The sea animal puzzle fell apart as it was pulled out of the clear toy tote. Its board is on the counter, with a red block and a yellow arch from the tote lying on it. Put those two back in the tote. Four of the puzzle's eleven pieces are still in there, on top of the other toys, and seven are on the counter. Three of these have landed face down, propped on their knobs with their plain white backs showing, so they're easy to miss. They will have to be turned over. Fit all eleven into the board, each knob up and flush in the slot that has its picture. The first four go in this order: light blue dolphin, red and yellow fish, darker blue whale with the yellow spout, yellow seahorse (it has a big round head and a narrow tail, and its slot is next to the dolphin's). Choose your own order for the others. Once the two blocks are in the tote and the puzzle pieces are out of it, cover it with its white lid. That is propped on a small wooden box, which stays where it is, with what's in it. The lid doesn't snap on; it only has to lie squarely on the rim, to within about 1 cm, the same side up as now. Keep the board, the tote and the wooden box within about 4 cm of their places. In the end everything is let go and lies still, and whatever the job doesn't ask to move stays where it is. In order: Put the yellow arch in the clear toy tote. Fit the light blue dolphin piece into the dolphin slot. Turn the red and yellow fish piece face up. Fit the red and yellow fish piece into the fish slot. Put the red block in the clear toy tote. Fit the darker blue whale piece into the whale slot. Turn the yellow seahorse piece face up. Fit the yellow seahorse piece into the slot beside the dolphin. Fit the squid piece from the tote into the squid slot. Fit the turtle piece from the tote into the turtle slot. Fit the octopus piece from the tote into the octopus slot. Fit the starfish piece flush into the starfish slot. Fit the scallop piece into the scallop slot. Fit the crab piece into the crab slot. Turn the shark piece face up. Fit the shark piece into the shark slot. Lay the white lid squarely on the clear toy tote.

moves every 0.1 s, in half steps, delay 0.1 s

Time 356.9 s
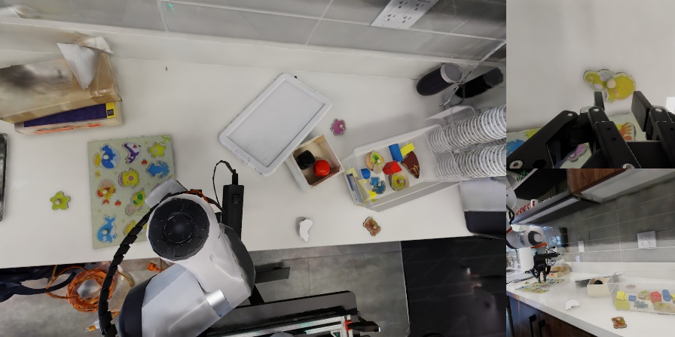C576 R488658243500600500498500400032e541526160

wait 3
R500512497
R500526497
R500552497
R500576497
R497582500
R495576503
R493560505
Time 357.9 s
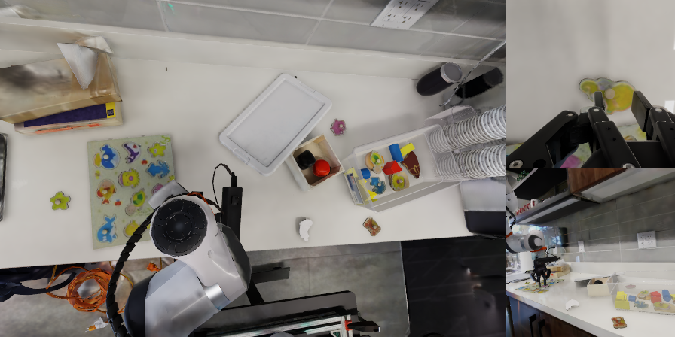C576 R489665242502600499498499400032e538528163

R493546505
R493530505
R495518506503498505500
R495512506503498505500
R493510507503498505500
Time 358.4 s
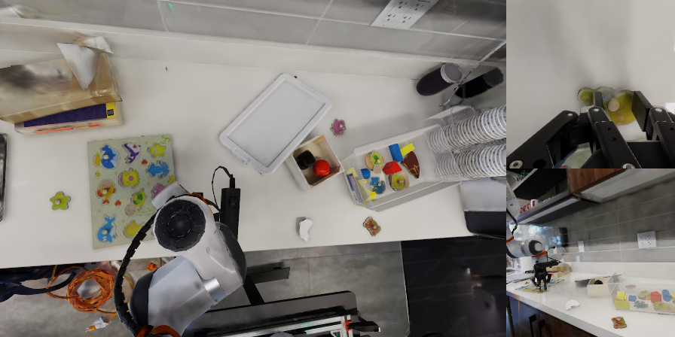C576 R489671241503600499498499400032e535530167

R492510506503498505500
R492510506503500505500
R495510503
R499508501
R501506499501500501468
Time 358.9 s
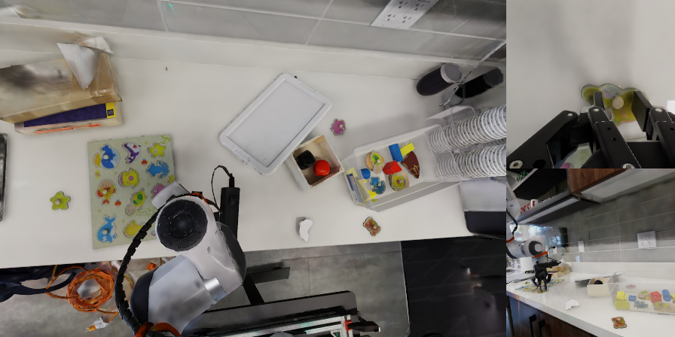C576 R488672242501600500498500400032e534530167

R501502499500500500468
R501500499500500500472
R501498499500500500482
R501498499500500500489
R501498499500500500489
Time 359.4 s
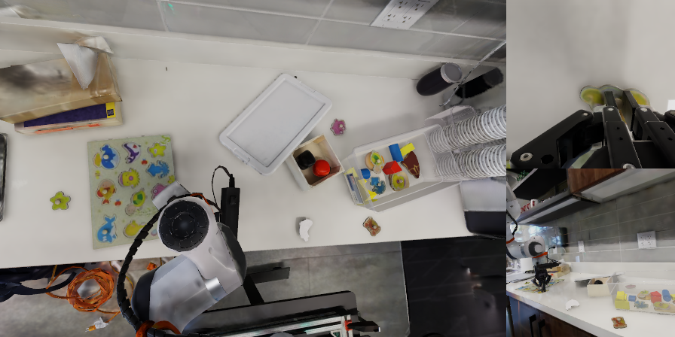C576 R488673242501600500498500400011e534530167

R501498499500500500489
hold
R501480499
R500460497
R488424495500508500490
R478392491501518499490
R445394480504542498490
R416406473507564495490
R389450465507582493490
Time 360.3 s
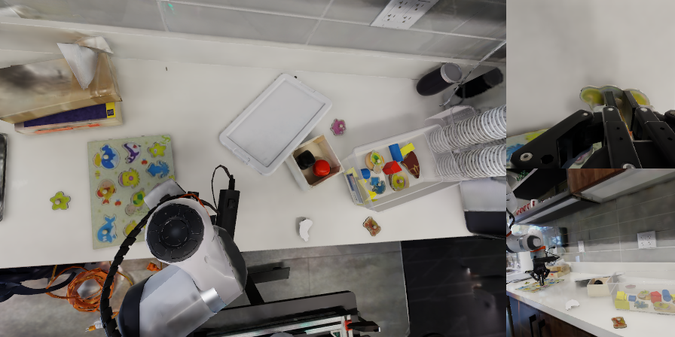C576 R483661242498600503486503401011e537527162

R415480472504566490490
R405508477504574487490
R404524487502580486490
R392532489502590483490
R395534492505582483490
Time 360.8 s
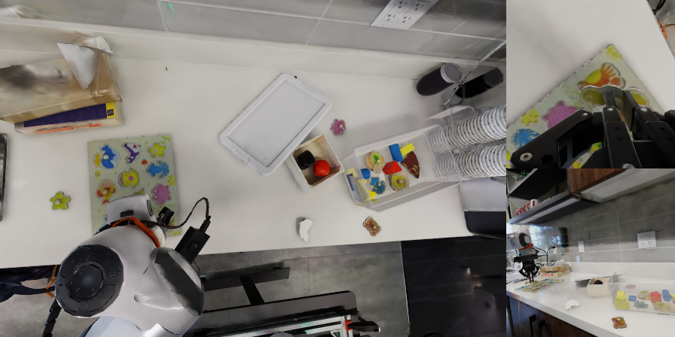C576 R464657235501600506443506418011e533528160

R404532497506572481490
R429530504508556483490
R451526510510544482490
R477528517508528485490
R494528519506516487490
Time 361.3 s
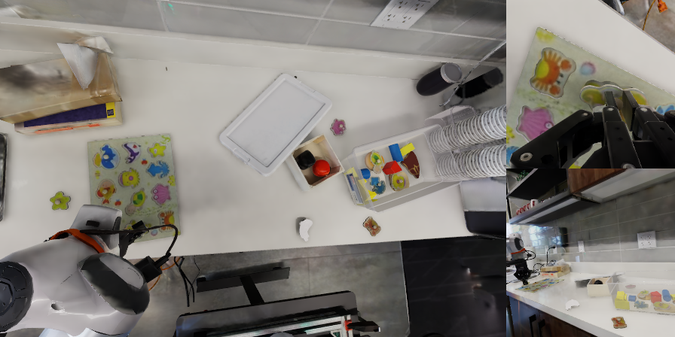C576 R448663232508599506417510445011e522533164

R504520520505510488490
R505510518504506490490
R501502517505504491490
R498498514504504493490
R499498513504504493490
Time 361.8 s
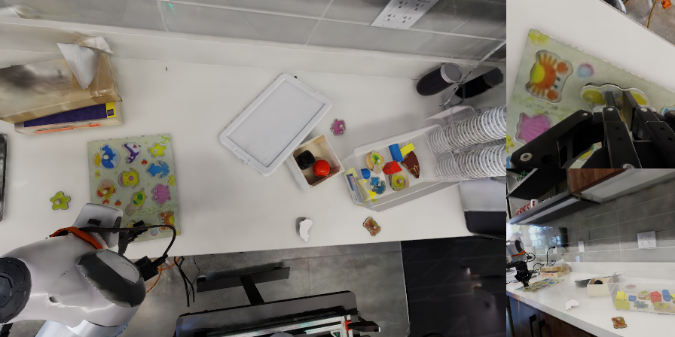C576 R448666232510599506415512448011e519535166

R499498513504504493490
R500500508502502491490
R500500506501502493490
hold
hold
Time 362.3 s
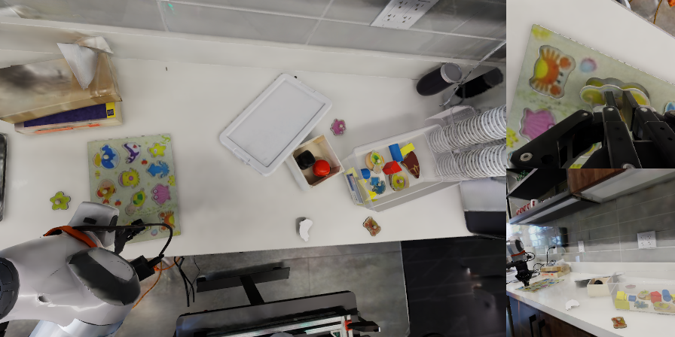C576 R448666234513599508415516450011e518536166

hold
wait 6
R501508496
R501516493499502501490
R501516493
R501514493
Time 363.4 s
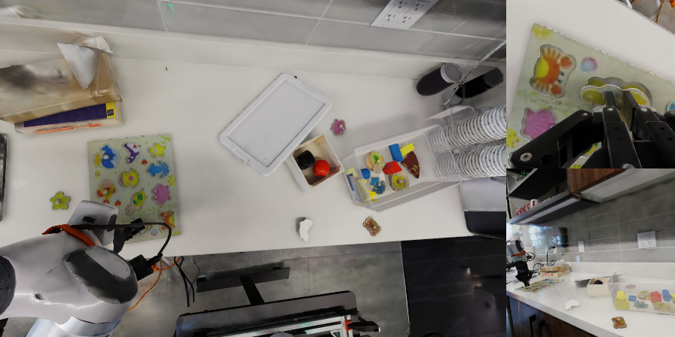C576 R448667234515599508415517450011e517536166

R500516494
R498520496
R498518496
R496516496
R494512497
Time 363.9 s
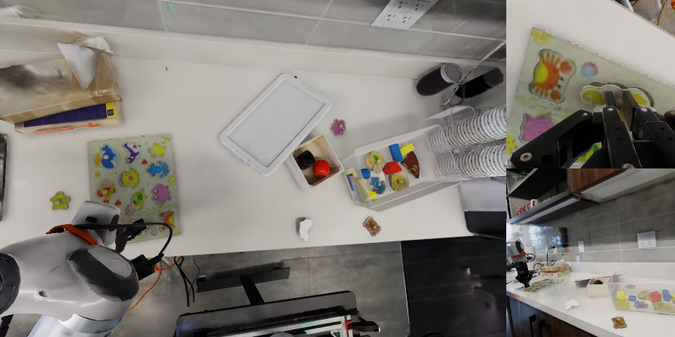C576 R449669234516598507415517450011e516537167

R494508497
R493508499
R493506499
R493506499
R497506497
R497506495
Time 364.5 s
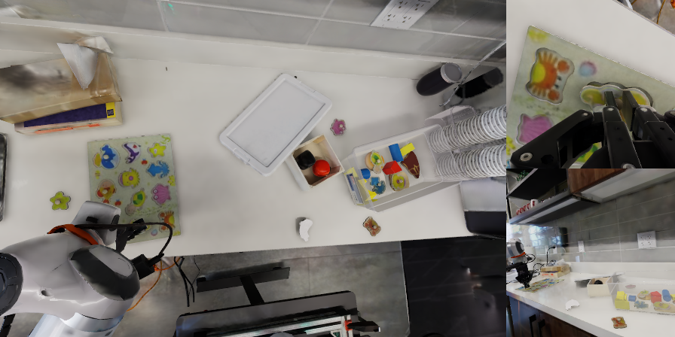C576 R448669234515599507415517451011e516537167

R495502493
R495500493
R493498493
R494498495
R496498496
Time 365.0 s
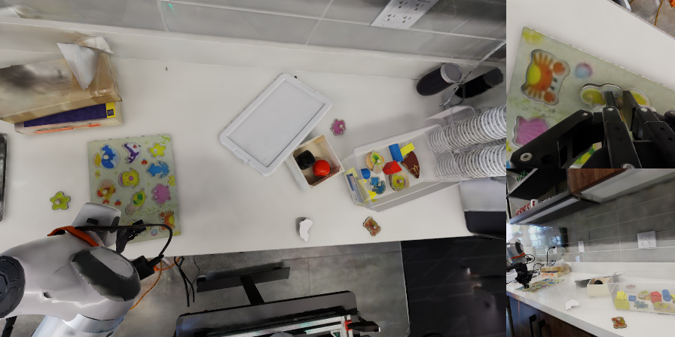C576 R448670233514599508414516451011e515537167

R497498497
hold
hold
hold
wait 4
R500498500500500500515
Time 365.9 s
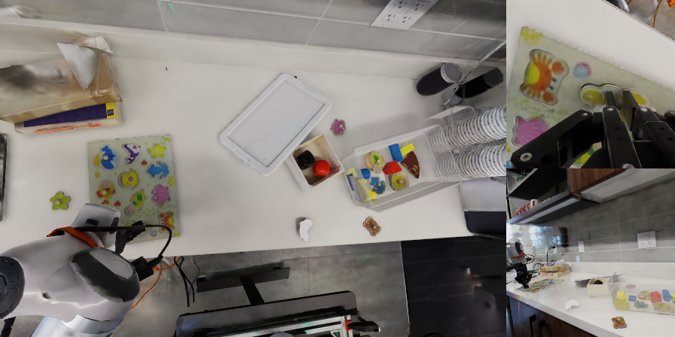C576 R447670233514599507414516451011e515537167

R500498500500500500515
R500498500500500500515
R501498501500500500505
hold
hold
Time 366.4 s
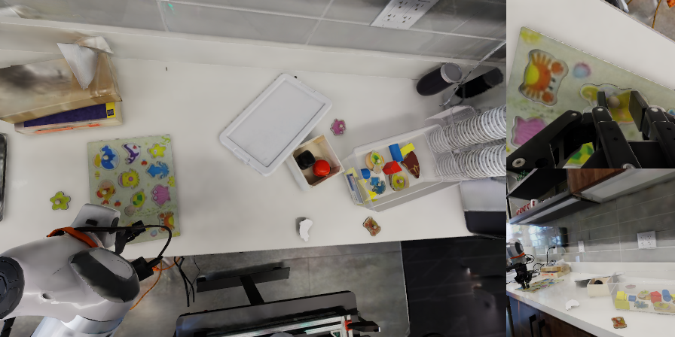C576 R447670233514599507414515451026e516537167

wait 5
R499480499497500500500
R497462497493500502500
R518444500490502502500
R544432502489502501500
R595438510490506499500
R637450515493510499500
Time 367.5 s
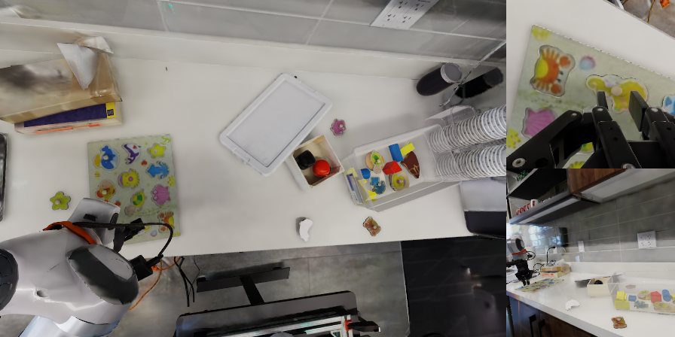C576 R449663234512599504413512453026e520535166

R672462517497512497500
R691468515500514497500
R693470512501512499500
R693468512503512500500
R689468514504512501500
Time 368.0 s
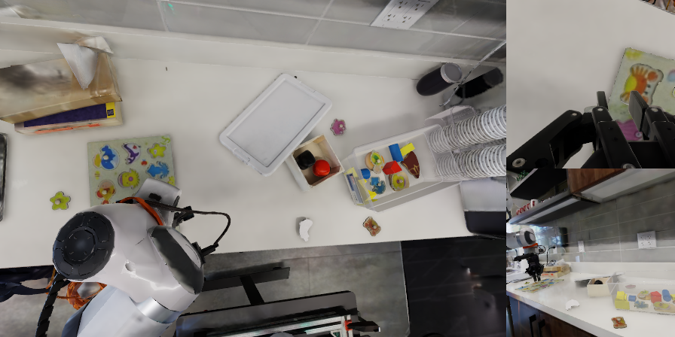C576 R478656242513599501408512463026e534528162

R685470515503512503500
R682470518503510503500
R679472518502510504500
R680472521502510504500
R678472520500512503500
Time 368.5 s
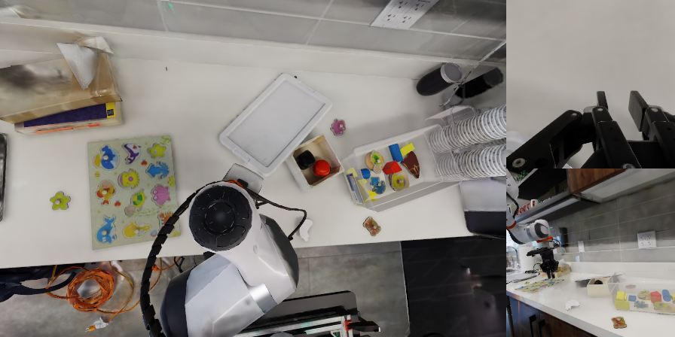C576 R513650248511599499404510473026e549524155

R677472521500512500500
R677472521500512500500
R677470519497512500500
R677470519496510499500
R678468523496512499500
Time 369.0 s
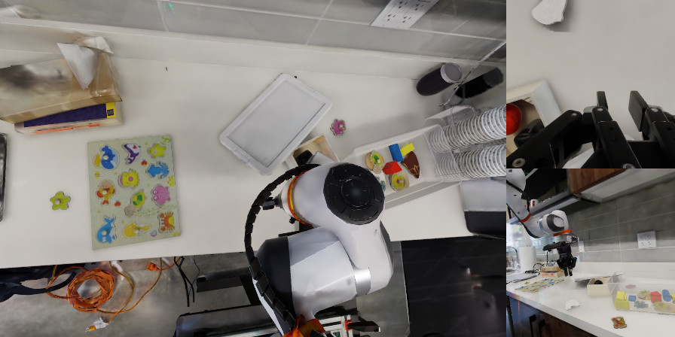C576 R550645254507600499401507485026e559523150

R677466530496512499500
R676466531494512500505
R675468536492512500505
R674472540492514500500
R675476544492514500500
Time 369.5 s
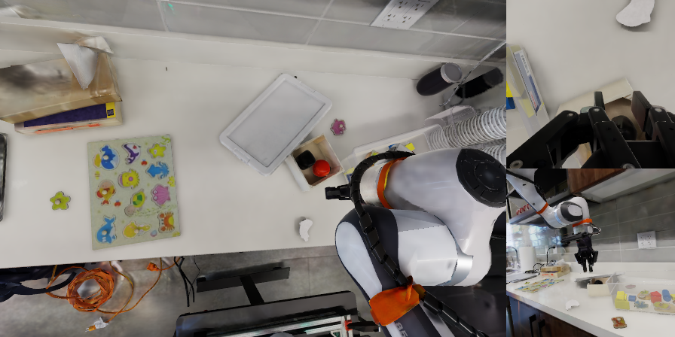C576 R580638258505600498400505494031e562524151

R675480547491514498500
R678480550490512499500
R678496550490512499500
R678510550490512499500
R657556541490510496500
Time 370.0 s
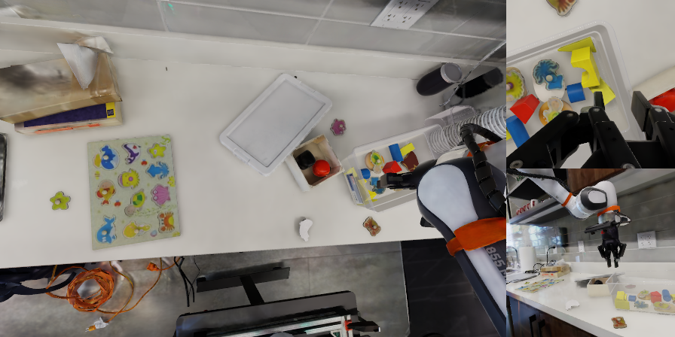C576 R612633264501600498400501506031e562527163

R634594534488508495500
R591618525487504496500
R561624519490502496500
R538602521494498495500
R524578519497498495500
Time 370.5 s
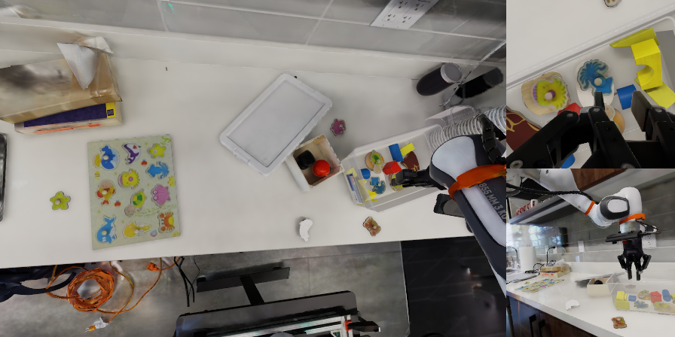C576 R631648267500600494401501512031e563535182

R518544516
R514522515
R513508512
R513504512
R512506511
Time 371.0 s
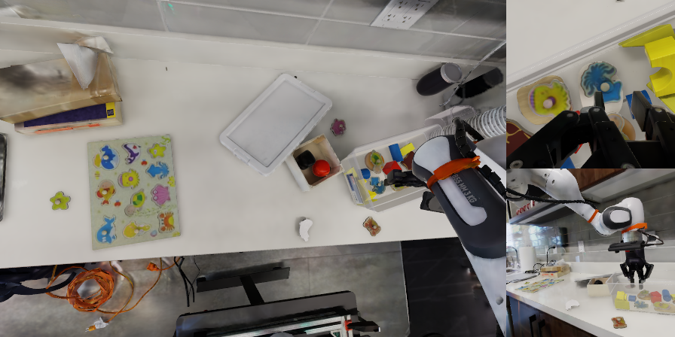C576 R632654267501600492401502512031e563539187

R510508509
R509508508
R507508507
R504506504
R502504504
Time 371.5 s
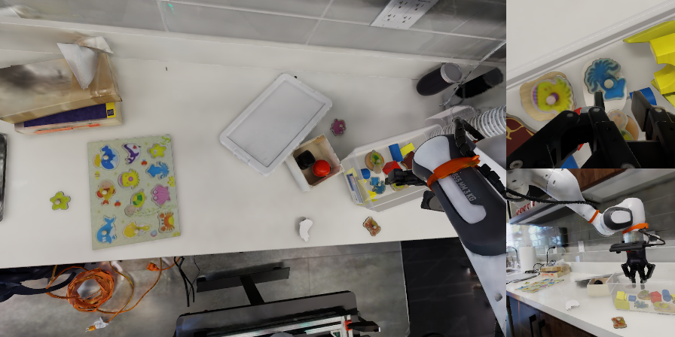C576 R633655268502600493401503511031e564540188

hold
hold
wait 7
R498512496
R500526494
R501552493
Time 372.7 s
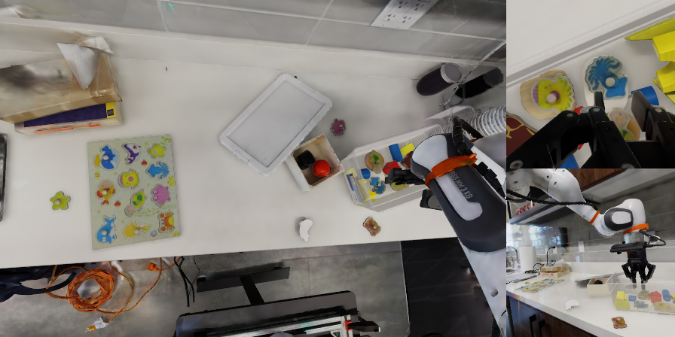C576 R633656269502600493401503511031e564540189

R501576490
R501580490
R501572490
R500554492
R498538493
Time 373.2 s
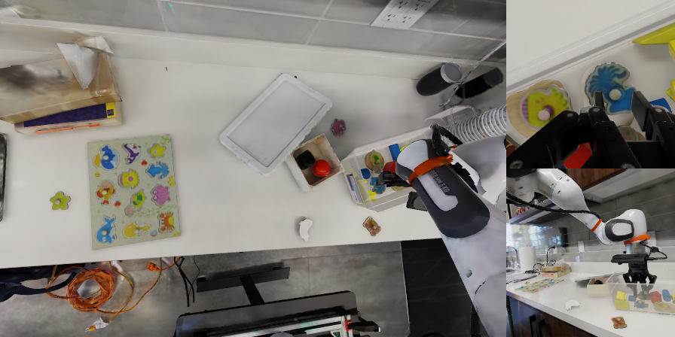C576 R634667268502600492401503511031e565544192

R497522495
R497510495
R497506495
R497504495
R497504495
R497504495
R497504495
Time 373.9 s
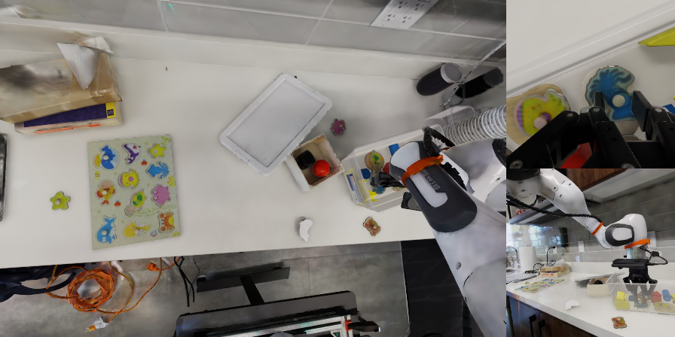C576 R634670268502600492401503511031e565545194

R497502495
R497500497501500501469
R497498497501500501469
R499498499501500501473
R499498499501500501483
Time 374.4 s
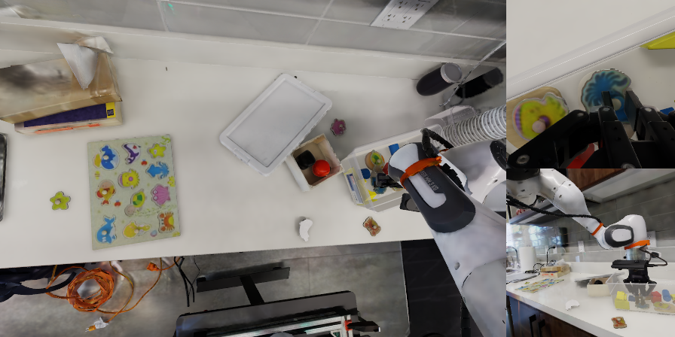C576 R634671268502600493401503511014e565545194

R497498497500500500489
R497498497500500500489
R497498497500500500489
hold
hold
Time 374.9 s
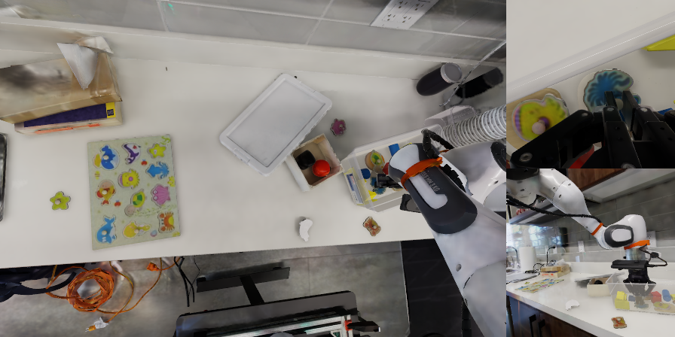C576 R634671268502600493401503511011e565545194

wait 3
R500478503
R500458503
R495410506
R489370506497498500490
R469334505496496502490
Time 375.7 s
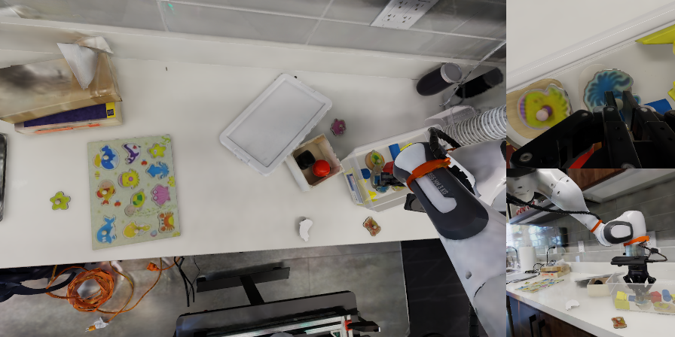C576 R634665269502600495401503510011e565542190

R454314507496496502490
R421322504496492502490
R394338502496488502490
R360384498496482502490
R337422496496478502490
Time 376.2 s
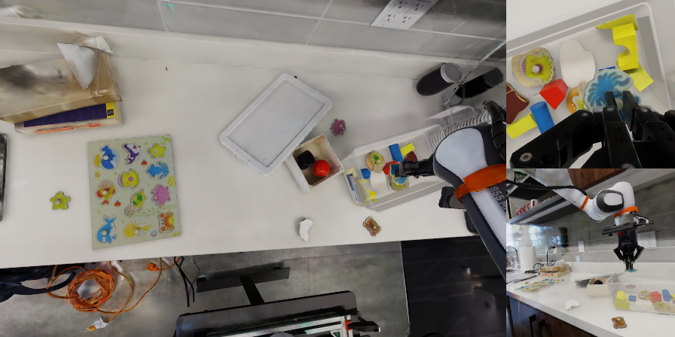C576 R621634273501600498400502502011e562532176

R321474490496474502490
R314508486496474502490
R316530483497474500490
R322538489500474500490
R327542490501472499490
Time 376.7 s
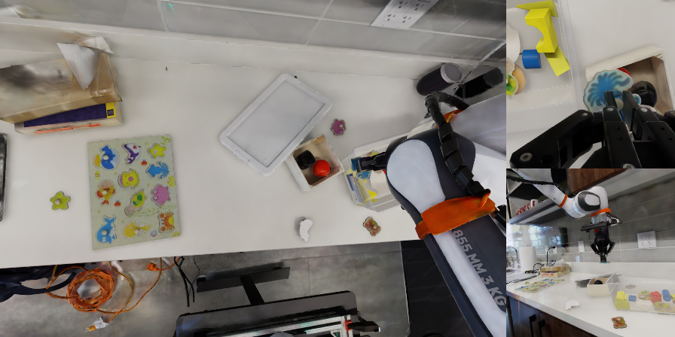C576 R586630274499600498402499482011e558526164

R330542492501472499490
R330540495503474500490
R330540498503474500490
R330540501503474500490
R329542502501474501490
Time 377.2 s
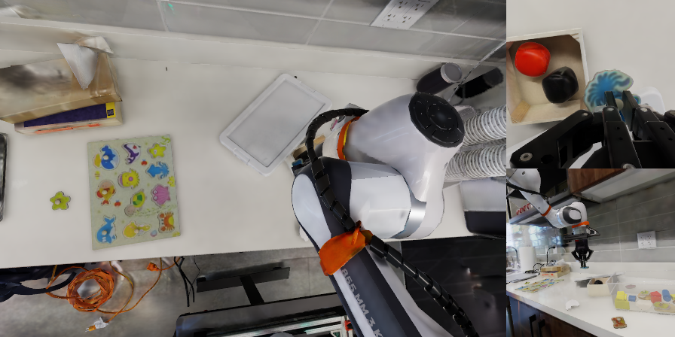C576 R551637273498600500408498462011e553526162

R326544505500474503490
R326550511500476503490
R325554515500476503490
R324556520500474503490
R322554525500474503490
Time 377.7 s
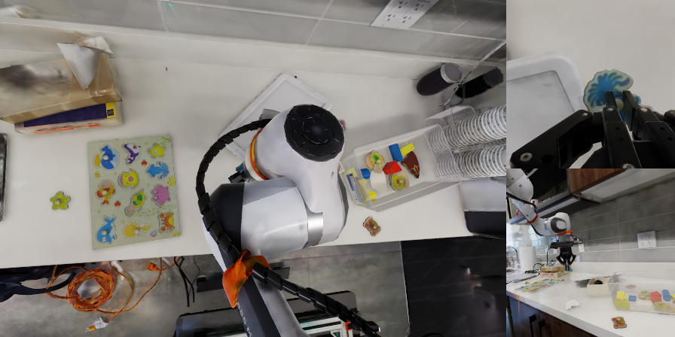C576 R516643271495600501418497443011e546527165

R320554530499474501490
R318554533497472503490
R315556533497472503490
R318558536497472503490
R321562535497472503490
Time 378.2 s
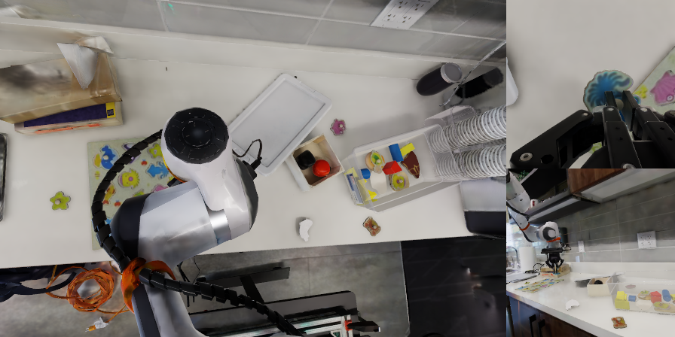C576 R482650271492600501430496429011e535532173

R353576535499478501490
R384590533499482501490
R431588532497490500490
R463580529
R482556527
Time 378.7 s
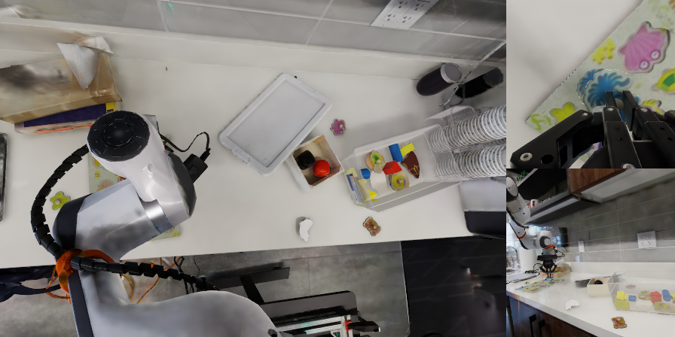C576 R459661272491600500440495420011e524541182

R488534522
R491520519
R492514517
R494514516
R495516514
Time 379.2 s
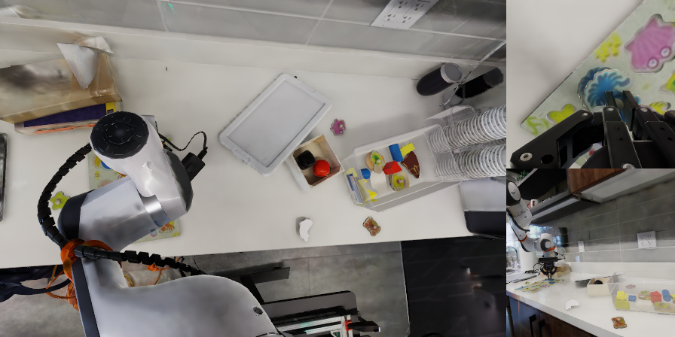C576 R458664273491600500441495420011e522544185

R496516513
R499514510
R502508504
hold
R501496496
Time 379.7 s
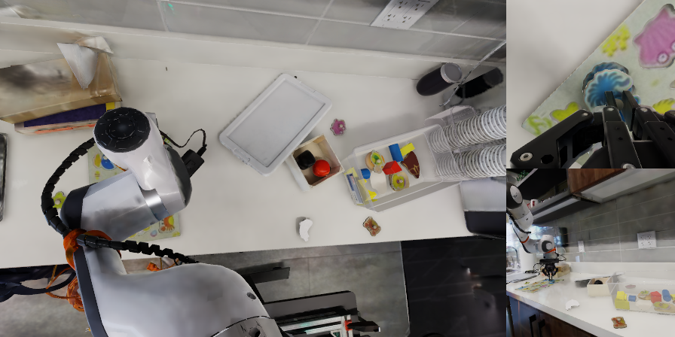C576 R457667276490600500440494420011e521547186

R501494493
R501494493
R503496494
R503498494
R501496496
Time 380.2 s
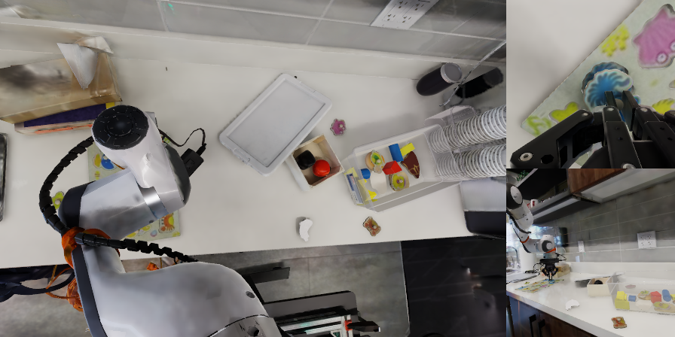C576 R457667276491600499441494420011e521547187

R501496496
R503496497
R503496497
R503498497
R503498497
R503500497
R503500497
R503500497
R503500497
R503508494497500500490
R503514494
R501520496
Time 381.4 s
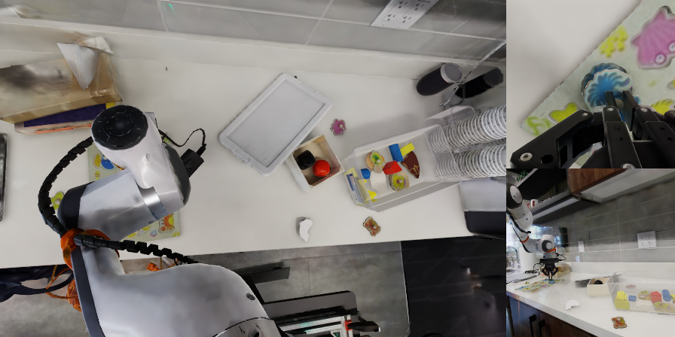C576 R458667275491600499440494420011e521547186

R500524500
R497520503
R496516507
R495514509
R493514510
